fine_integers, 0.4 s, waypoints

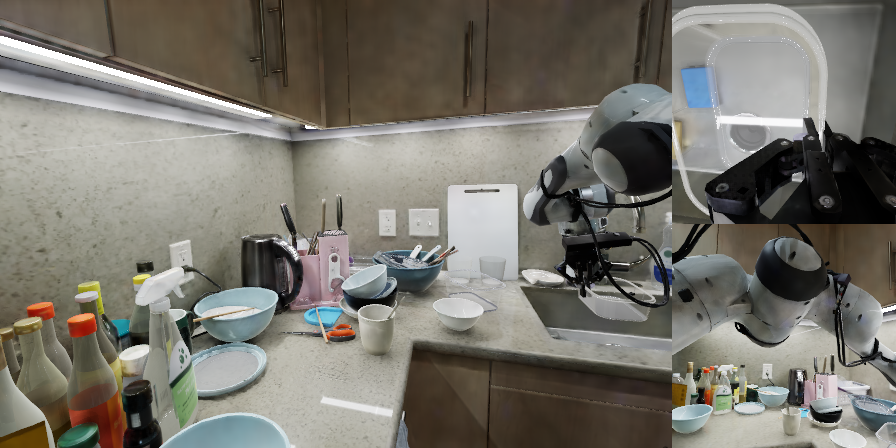R 456 -585 234, -13 -10 -99, 81 57 -16, 7. Camera 172 470 585, 79 -59 -16, -60 -80 -4
45609,-58548,23398,-14119,-27242,2336,696

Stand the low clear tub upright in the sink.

46789,-60110,20764,-14147,-27232,1882,0
